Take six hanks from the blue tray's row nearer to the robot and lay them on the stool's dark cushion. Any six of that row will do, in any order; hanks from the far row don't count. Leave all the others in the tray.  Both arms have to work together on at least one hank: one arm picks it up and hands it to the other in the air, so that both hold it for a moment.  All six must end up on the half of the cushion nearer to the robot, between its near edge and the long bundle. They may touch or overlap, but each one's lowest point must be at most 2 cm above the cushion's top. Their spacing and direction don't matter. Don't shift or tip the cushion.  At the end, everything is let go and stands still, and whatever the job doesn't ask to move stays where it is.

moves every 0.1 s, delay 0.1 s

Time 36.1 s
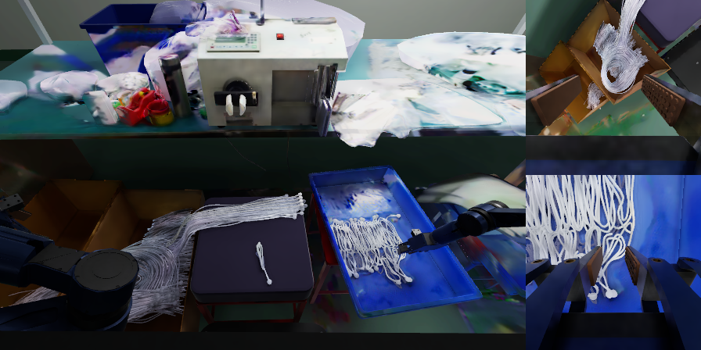C547 R638721359497597525600501508030 L376629327500595530575520436075 E500547

R502502500
R500502500
R501502500
R501502500
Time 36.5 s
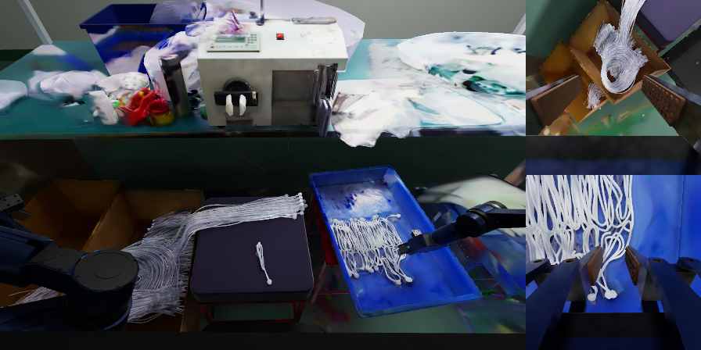C547 R639722359498597525600500507030 L376629327500595530575520436075 E500547

R501502500
R501502500
R501502500500501499500
hold
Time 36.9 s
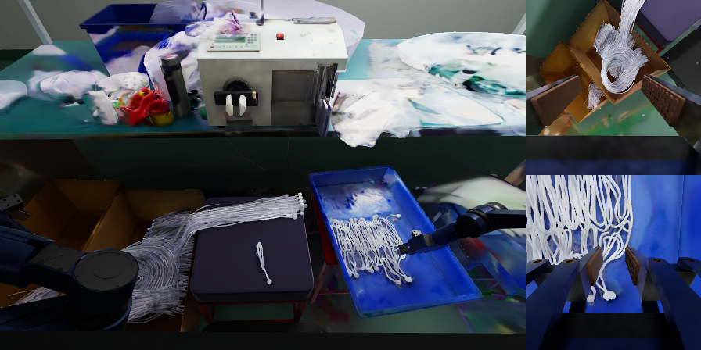C547 R640723359498597525600500506030 L376629327500595530575520436075 E500547

hold
hold
hold
R498505500500499500500
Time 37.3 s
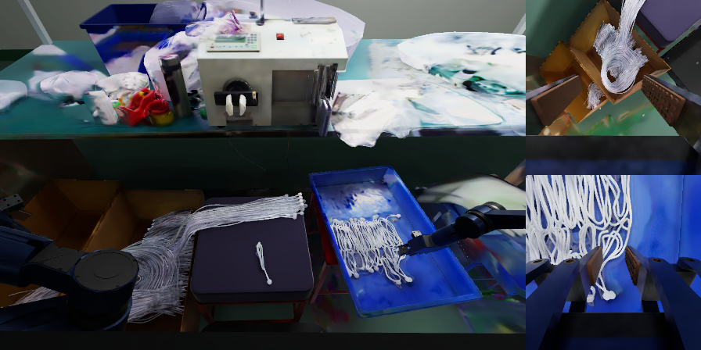C547 R640723359499597525600500506030 L376629327500595530575520436075 E500547

R496511501
R495513502499499500500
R496509501
R498507500
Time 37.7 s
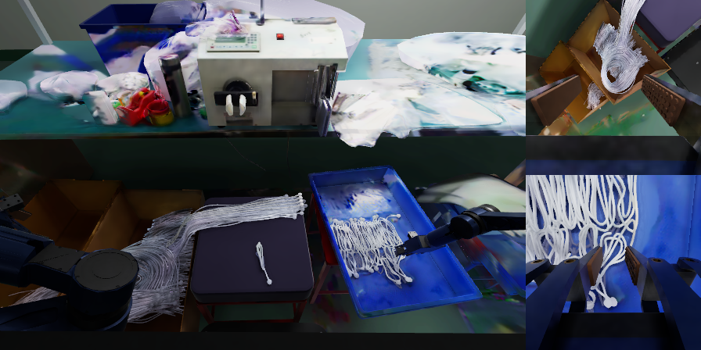C547 R638727360499597524600499508030 L376629327500595530575520436075 E500547

R500508499
R499506499
R499504500
R500502500500500500469
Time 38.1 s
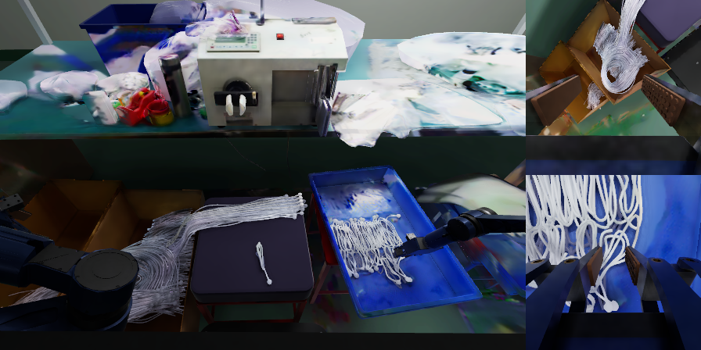C547 R638729360499597524600499508030 L376629327500595530575520436075 E500547

R500501499500500500469
R500501500500500500481
R500500500500500500490
R500500500500500500490
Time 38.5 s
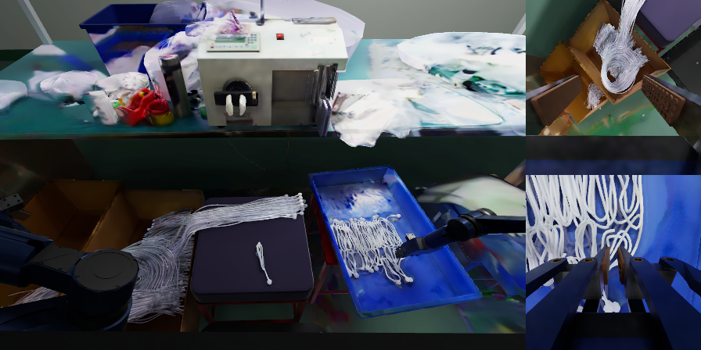C547 R638730360499597524600500508010 L376629327500595530575520436075 E500547

R500500500500500500490
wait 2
R502493500
R503485500
R496474501500498502490
R490465501500497504490
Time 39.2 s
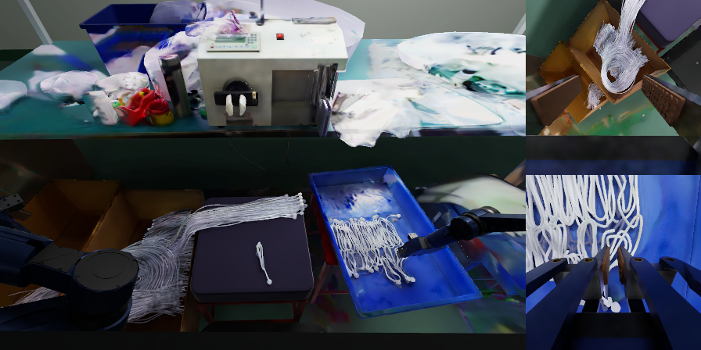C547 R638726359498597523600500508010 L376629327500595530575520436075 E500547

R484463500500497505490
R483463500500498504490
R480462500499498504490
R478463501499497504490
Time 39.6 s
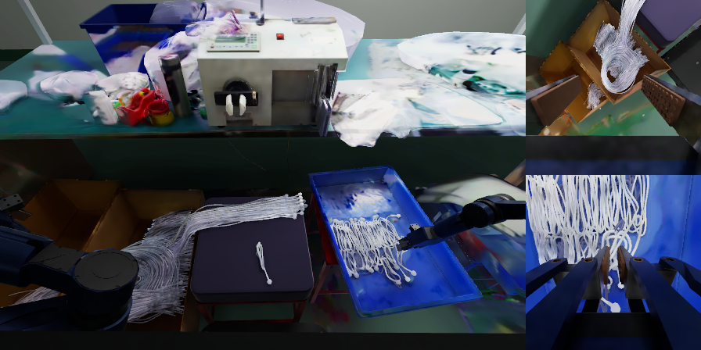C547 R629708359489597522599508513010 L376629327500595530575520436075 E500547

R476462501500497504490
R475463500500497504490
R473463500500497504490
R472463500500497504490
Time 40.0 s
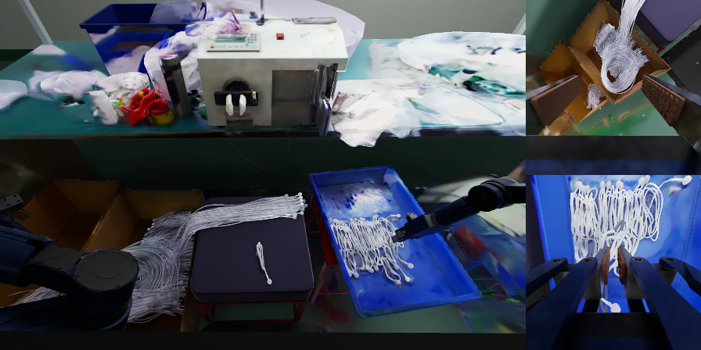C547 R619694358483596521598514517010 L376629327500595530575520436075 E500547

R484478501
R497494502
hold
hold
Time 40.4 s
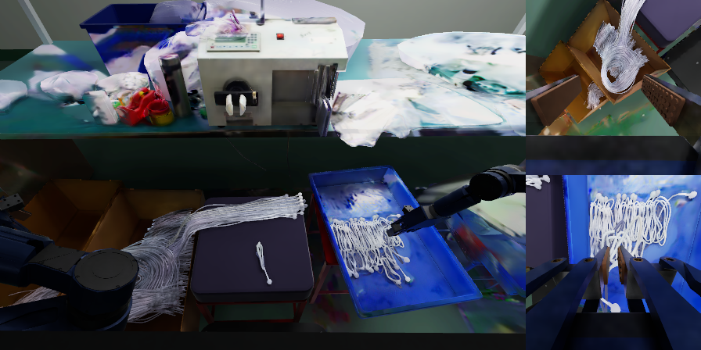C547 R613686358480596520597517519010 L376629327500595530575520436075 E500547

hold
R497502501
R487508504
R472515506499499501490
R458520508499498502490
R445524509499498503490
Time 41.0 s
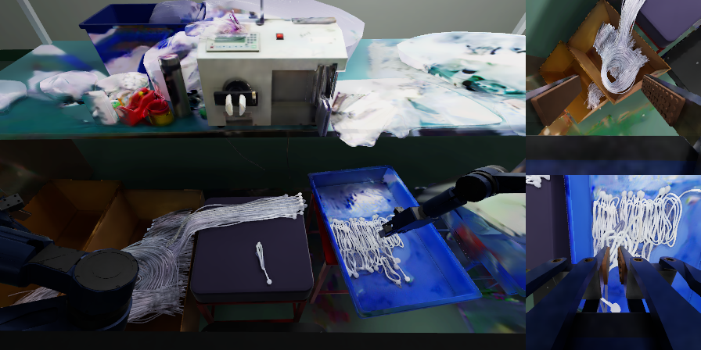C547 R603692361478596519597518519010 L376629327500595530575520436075 E500547

R433527507499498503490
R423528504499498503490
R415526499499497503490
R411523495499497503490
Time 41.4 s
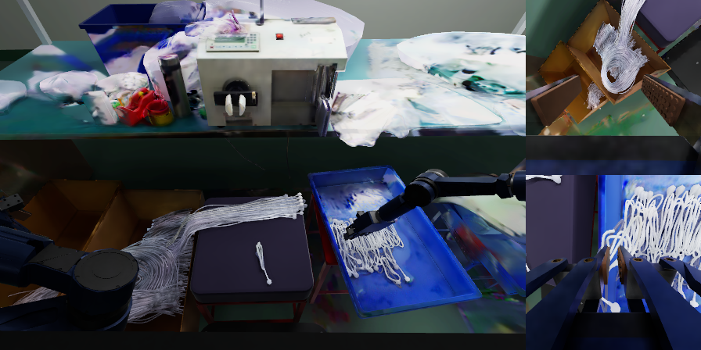C547 R577703363475595518596522520010 L376629327500595530575520436075 E500547

R409519490500497503490
R411515485500497503490
R416510482500497503490
R426506481
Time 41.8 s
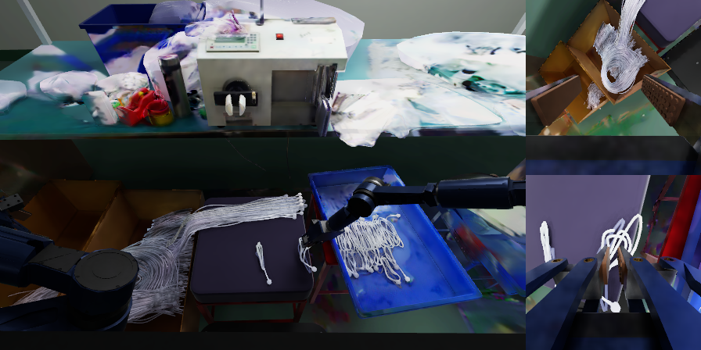C547 R536711358470594516594526523010 L376629327500595530575520436075 E500547

R439504481501498502490
R453502482
R473500489
R489499496
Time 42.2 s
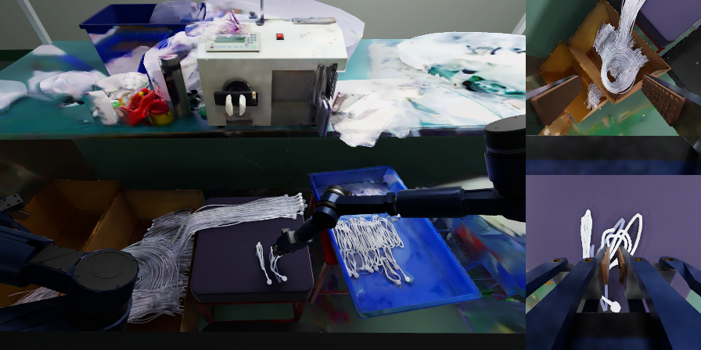C547 R516712352468593516593528525010 L376629327500595530575520436075 E500547

R498500499
hold
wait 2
R499505500
R498510500
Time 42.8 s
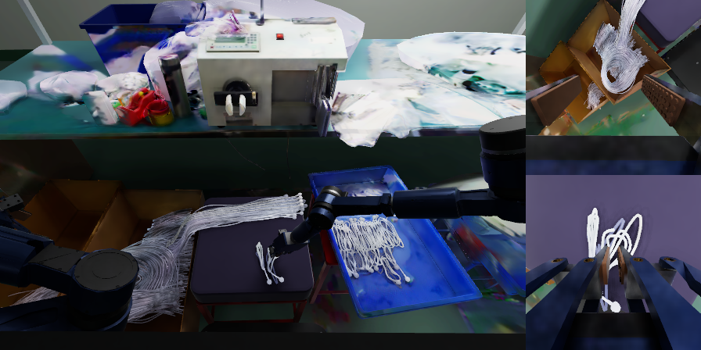C547 R516712353468593517593527525010 L376629327500595530575520436075 E500547

R498508499
R500506499
R500503500499500500514
R500501500499500500512
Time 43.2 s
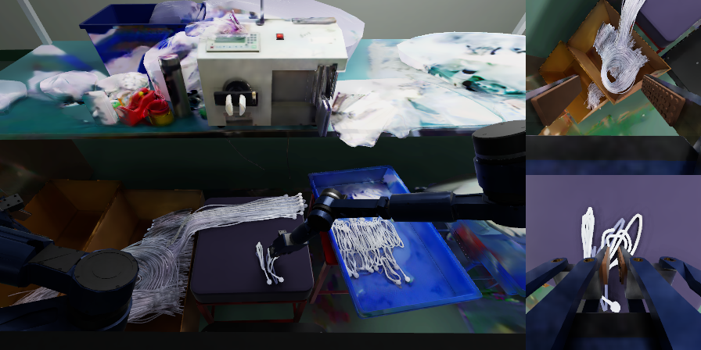C547 R516715353468593517593527525010 L376629327500595530575520436075 E500547

R500500500500500500510
hold
hold
hold
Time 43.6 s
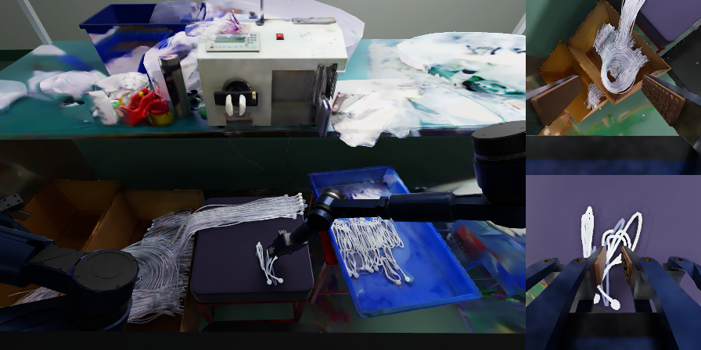C547 R516715353468593516593527525020 L376629327500595530575520436075 E500547

hold
R500492500
R500485500
R505476501501501498511
R511469500501501496511
R515466501501501496508
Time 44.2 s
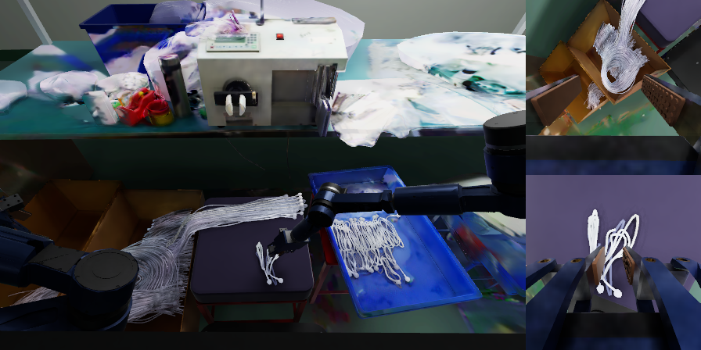C547 R517708351470594516594525524027 L376629327500595530575520436075 E500547

R517466501502502496500
R520466501502502496500
R522466500501501496500
R524466501501502496500
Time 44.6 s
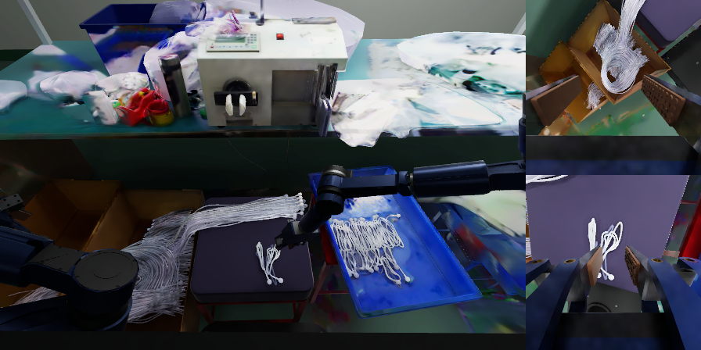C547 R525693351477596518596519522031 L376629327500595530575520436075 E500547

R524466501501502496500
R525466499501501496500
R526466500502502496500
R515481501
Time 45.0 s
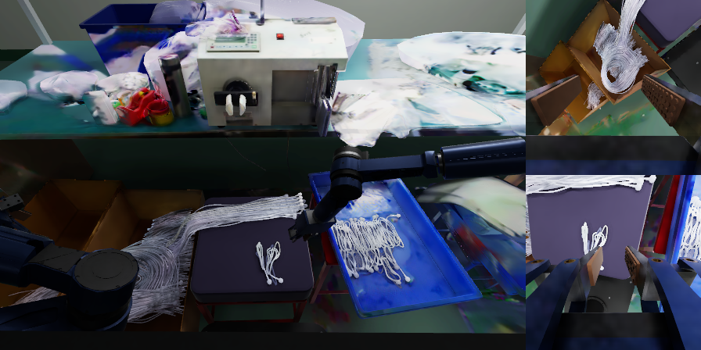C547 R536679350484597520597512519031 L376629327500595530575520436075 E500547

R503495501
hold
hold
R507506503
R525523509500502501500
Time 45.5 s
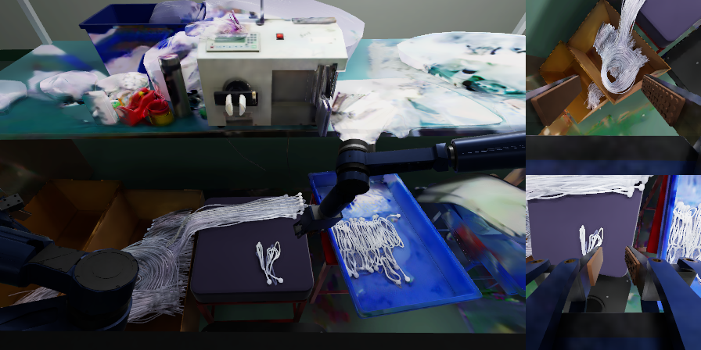C547 R539676351485596522598511519031 L376629327500595530575520436075 E500547

R552545513499504502500
R581562511499505500500
R608571503500506497500
R624571489501504495500
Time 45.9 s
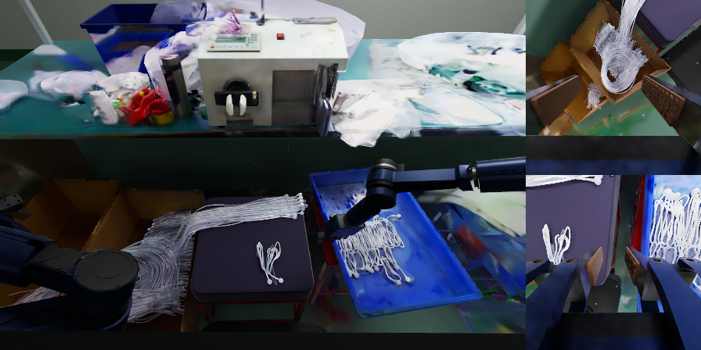C547 R564696356484596522598513514031 L376629327500595530575520436075 E500547

R631564475501502493500
R624550466500501492500
R599534464499500493500
R562519475500499495500
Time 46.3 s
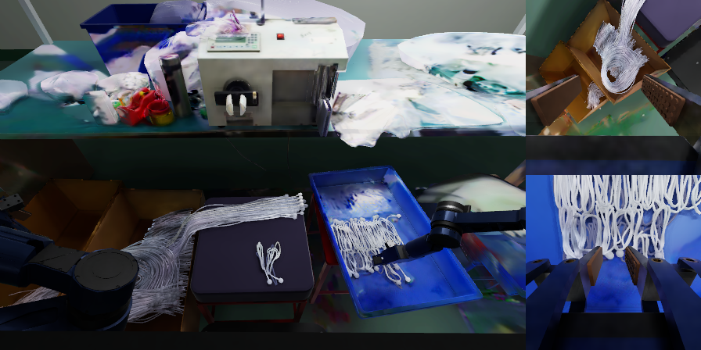C547 R615720346494597524599503513031 L376629327500595530575520436075 E500547

R525507489
R505501497
hold
hold
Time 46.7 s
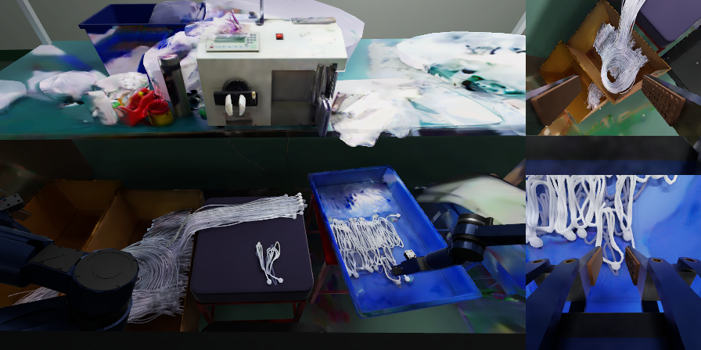C547 R627724341497597524599500513031 L376629327500595530575520436075 E500547

hold
R499506500
R498512500
R497514498
R498511499
R499508499
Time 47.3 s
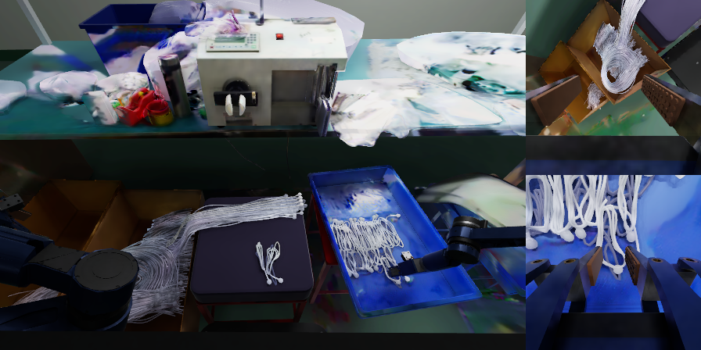C547 R626728342497597525599500513031 L376629327500595530575520436075 E500547

R500506499
R500505500
R500503500499500500469
R499501499499500500469
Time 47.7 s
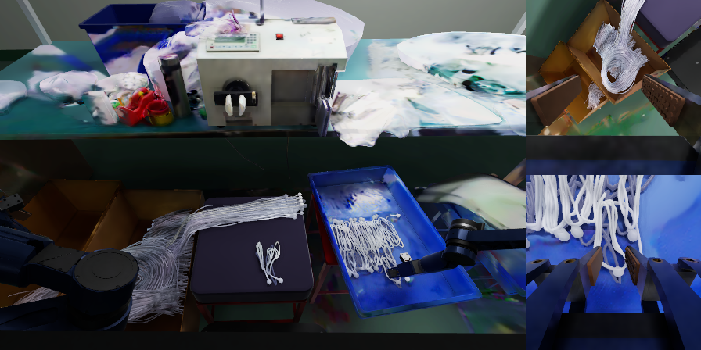C547 R626730342497597524599500514025 L376629327500595530575520436075 E500547

R500500500500500500481
R500500500500500500490
R500500500500500500490
R500500500500500500490
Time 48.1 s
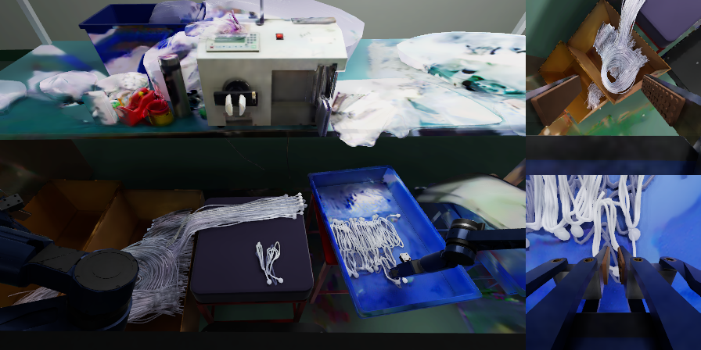C547 R626730342497597524599500514010 L376629327500595530575520436075 E500547

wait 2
R501492500
R502485500
R498476501
R491469502500499501490
R486466503500497502490
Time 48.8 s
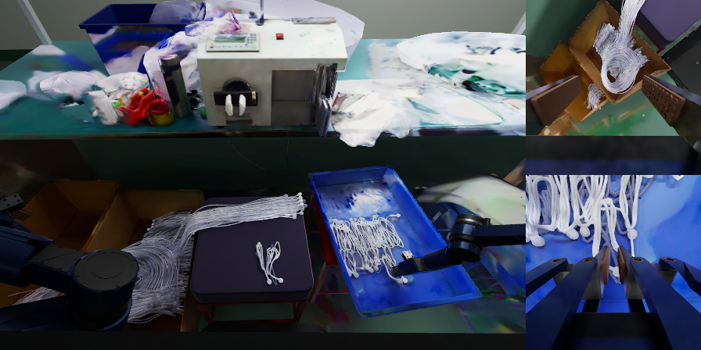C547 R625723341496597523599501514010 L376629327500595530575520436075 E500547

R485466503
R481466503500498502490
R479466503500498502490
R479466503500499501490
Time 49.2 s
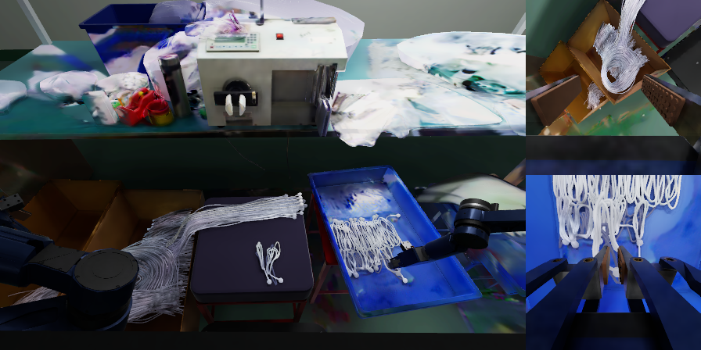C547 R617708341493597523598503518010 L376629327500595530575520436075 E500547

R476467503500498502490
R474466503500498502490
R474466504500498502490
R484481503
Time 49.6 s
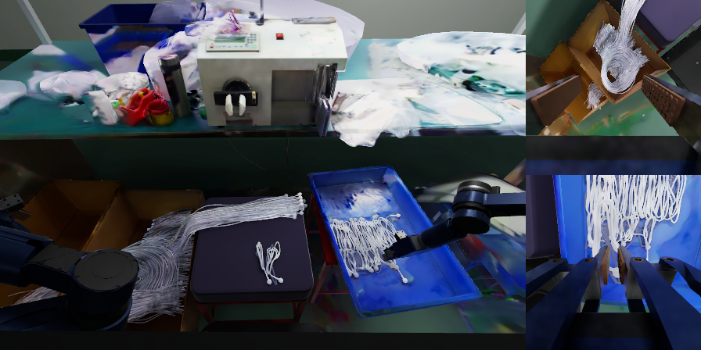C547 R606694342490597522598506520010 L376629327500595530575520436075 E500547

R497496502
hold
hold
R498501502
R490506505
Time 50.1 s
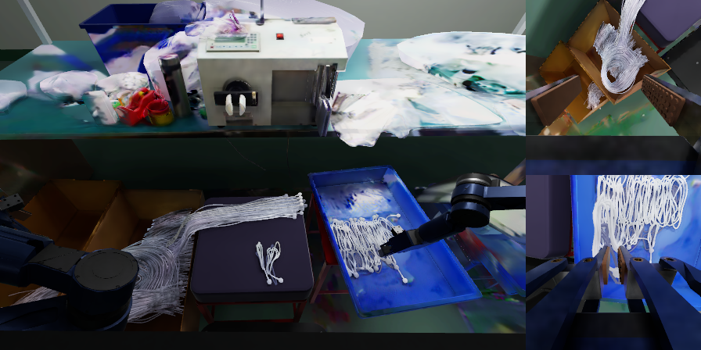C547 R603690343489597522598507521010 L376629327500595530575520436075 E500547

R479512509
R468517512500499501490
R457521514499498501490
R447523513499498501490
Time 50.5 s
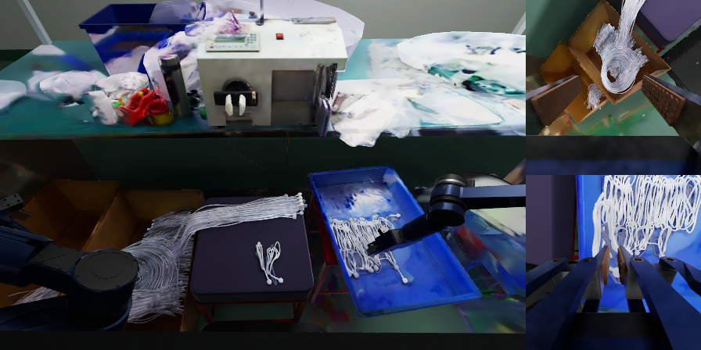C547 R594697347488597522598507521010 L376629327500595530575520436075 E500547

R438523511
R432522508500498502490
R425519502500497503490
R427517499
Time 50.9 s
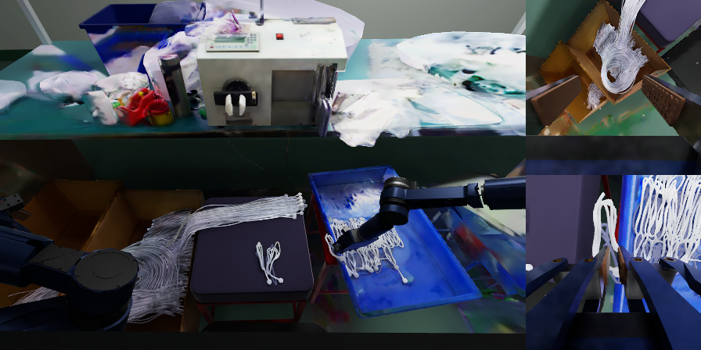C547 R564707352486597521597509523010 L376629327500595530575520436075 E500547

R428514495500498501490
R432510491
R438506487499498501490
R450504488
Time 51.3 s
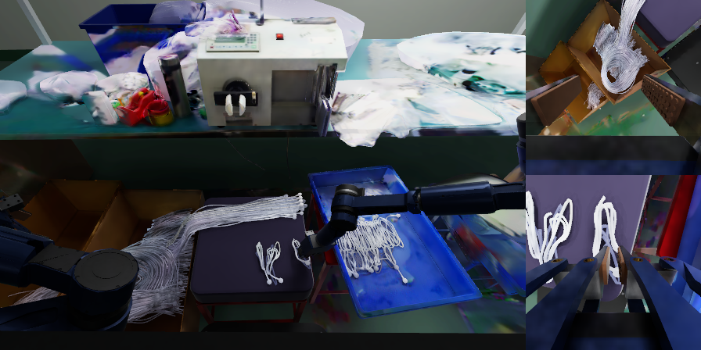C547 R540712350485597521597510524010 L376629327500595530575520436075 E500547

R461502488500498501490
R478501493
R492500497
R498500499
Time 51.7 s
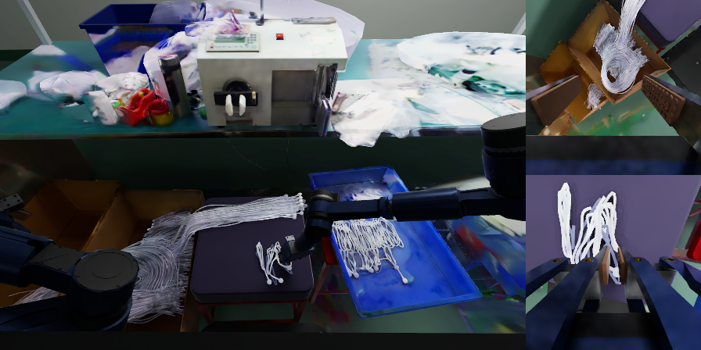C547 R526713347484597520596511526010 L376629327500595530575520436075 E500547

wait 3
R500505500
R500510499
R499508500
R499506499
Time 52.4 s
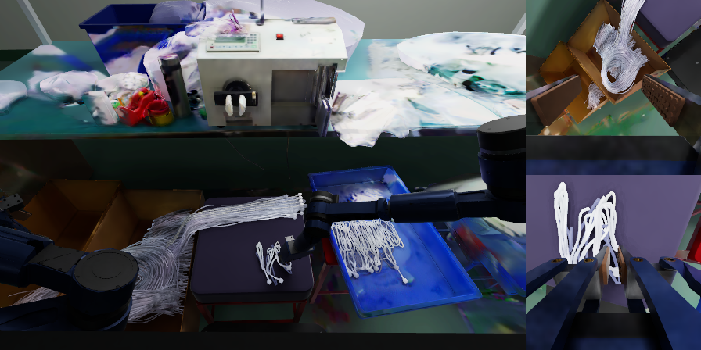C547 R526715348484597521596510526010 L376629327500595530575520436075 E500547

R500503499501500500514
R500501500501500500512
R500500500500500500510
hold
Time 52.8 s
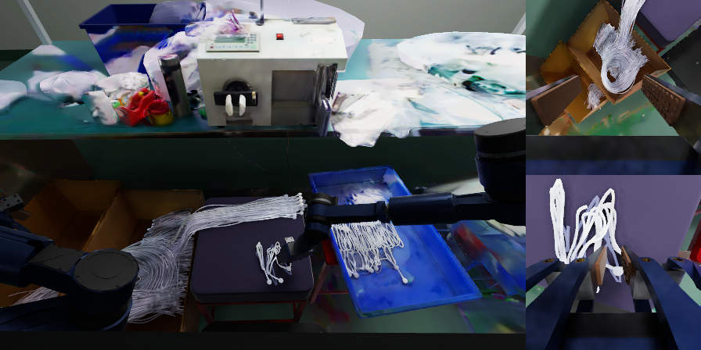C547 R526716348484596522596510526020 L376629327500595530575520436075 E500547

hold
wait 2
R500493500
R500485500
R507474502500502499511
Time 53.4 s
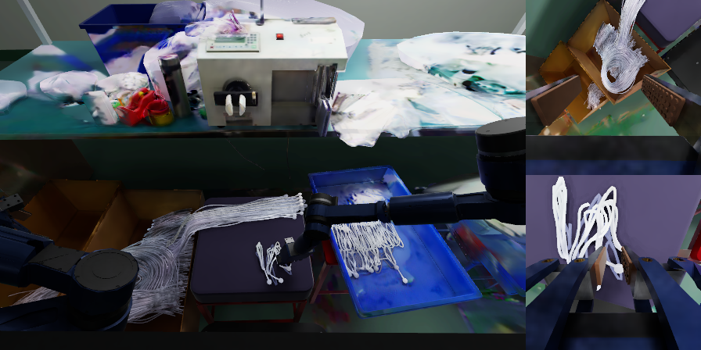C547 R526714347484596521596510526020 L376629327500595530575520436075 E500547

R513465503501503499511
R517462505501503499508
R522463504500503498500
R525462505501503498500
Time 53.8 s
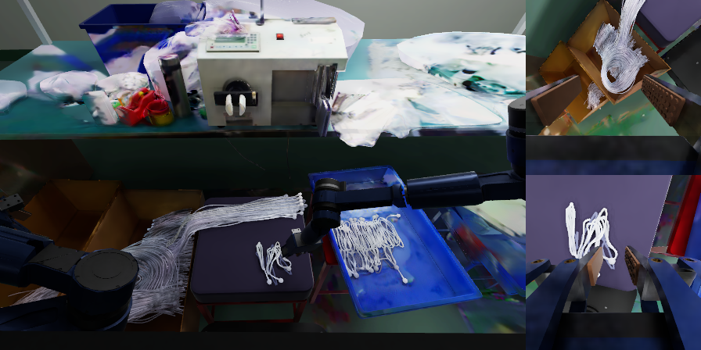C547 R532700347487597522597508522030 L376629327500595530575520436075 E500547

R526462506501503498500
R528462506501504498500
R530462506501504498500
R518478504
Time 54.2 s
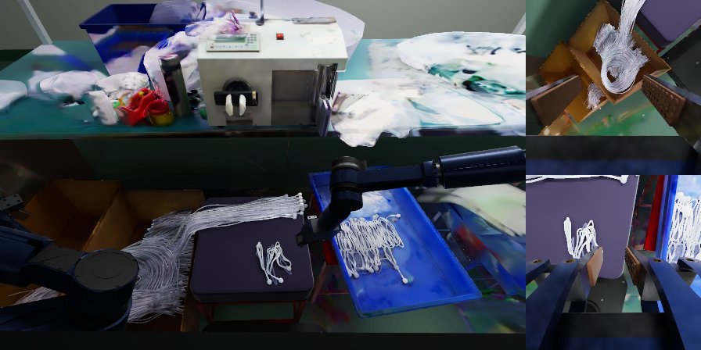C547 R545681349492597523599504517031 L376629327500595530575520436075 E500547

R504495503
hold
hold
R504504501
R514516504497500501500
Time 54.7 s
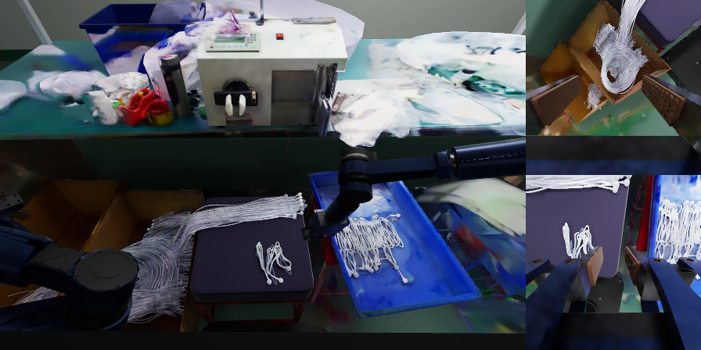C547 R546680350492597524599504516031 L376629327500595530575520436075 E500547

R528531508495501502500
R546542512495503502500
R563550514496503502500
R580555515498504501500
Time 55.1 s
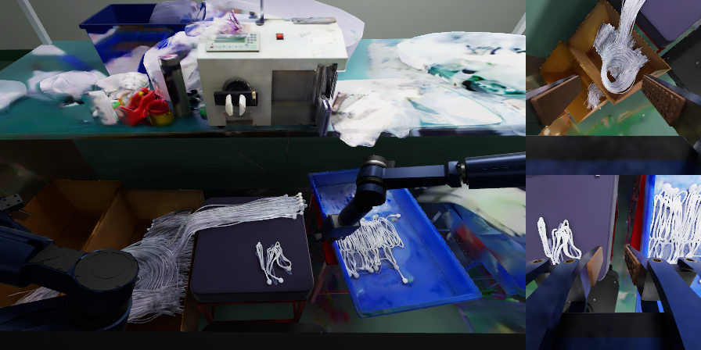C547 R560694354489598518598509515031 L376629327500595530575520436075 E500547

R595554513499505499500
R606549509501504497500
R610541506504503495500
R602532501504503494500
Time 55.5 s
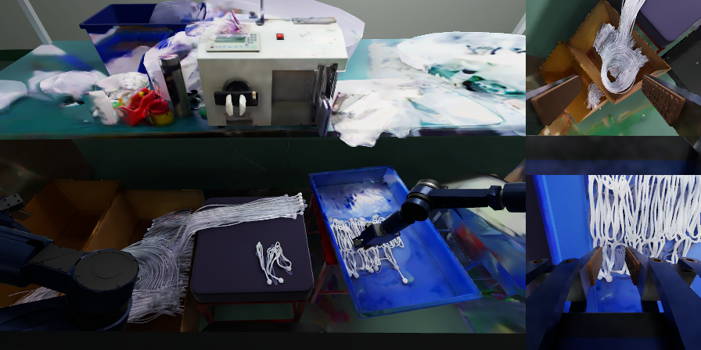C547 R601715360491598520599507512031 L376629327500595530575520436075 E500547

R582521497503502494500
R550511498502501496500
R520504498
R504500499
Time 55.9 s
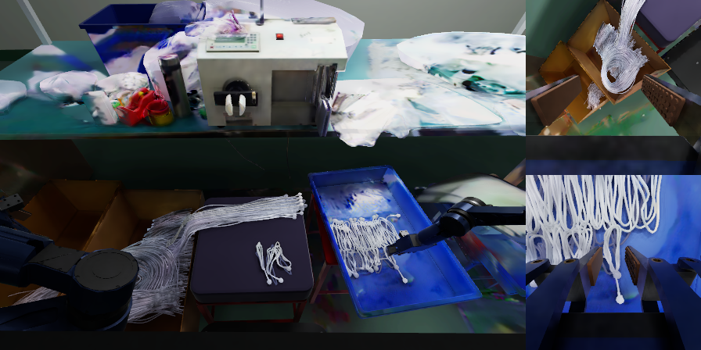C547 R630723359498597524600499510031 L376629327500595530575520436075 E500547

hold
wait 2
R498506501
R497512501
R496514500
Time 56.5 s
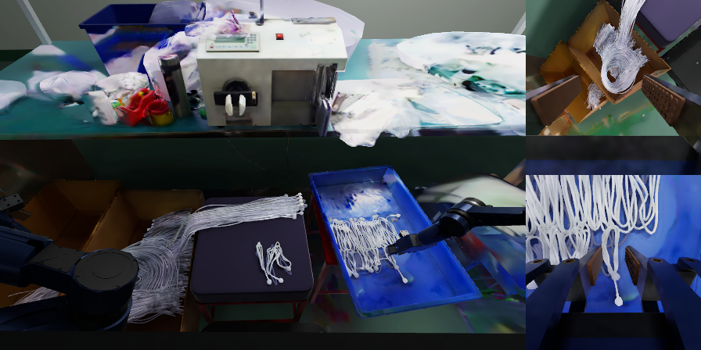C547 R630725360498597524600499510031 L376629327500595530575520436075 E500547

R497508500
R499506500
R500507500
R500507499
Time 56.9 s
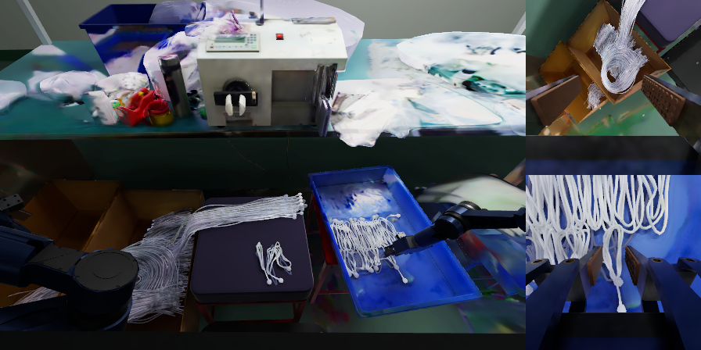C547 R629728361498597524600499510031 L376629327500595530575520436075 E500547

R500505499
R500502500500499500469
R499501500500499500469
R500500500500500500481
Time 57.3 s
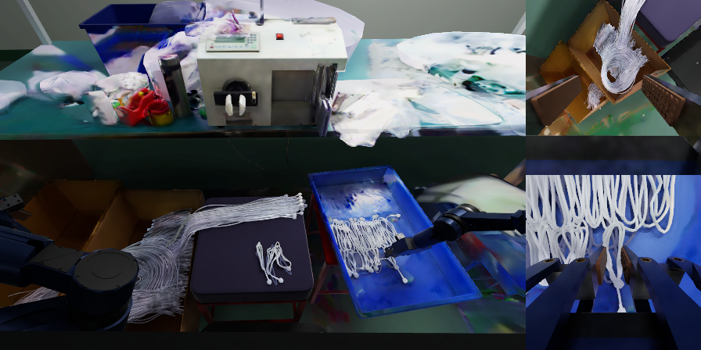C547 R629730360498597524599499511014 L376629327500595530575520436075 E500547

R500500500500500500490
R500500500500500500490
R500500500500500500490
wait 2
R502493500
R503485500
R497474500500499501490
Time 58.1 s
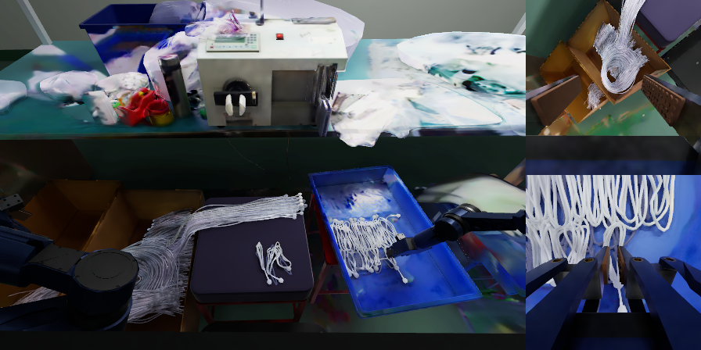C547 R629728360498597524599500510010 L376629327500595530575520436075 E500547

R490465500500498501490
R486462501501498500490
R483462501501497500491
R480463501500497500491
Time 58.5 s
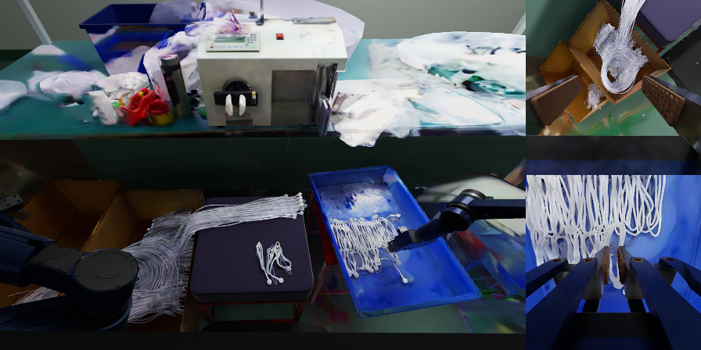C547 R624714359496597524599501513010 L376629327500595530575520436075 E500547

R478463501500498501491
R475462500501497501491
R474462500501497500491
R472462500500497501491
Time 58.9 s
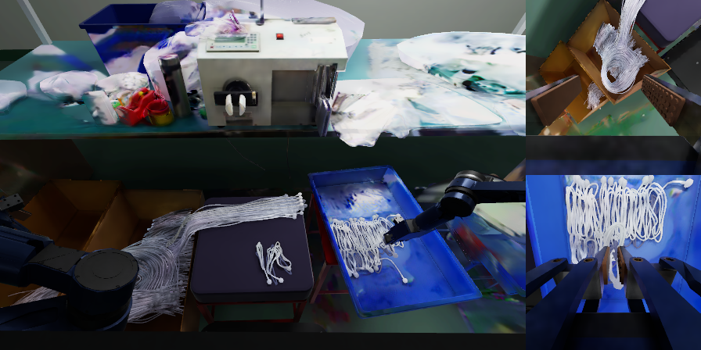C547 R614698358495597523599502517010 L376629327500595530575520436075 E500547

R471462500500497501491
R483478501
R495494502
hold
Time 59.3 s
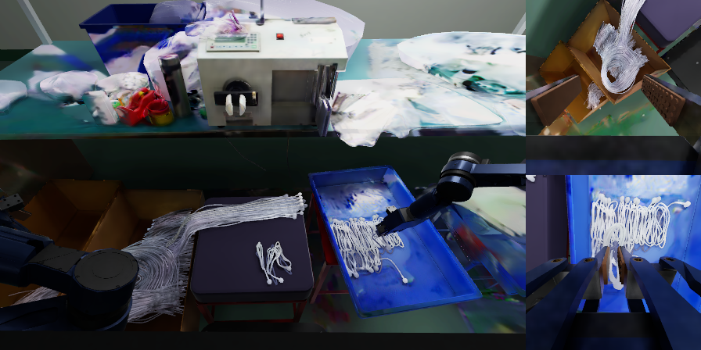C547 R604686358493597524598502520010 L376629327500595530575520436075 E500547

hold
R497502500
R489508503
R477514506
R465520506499498500490
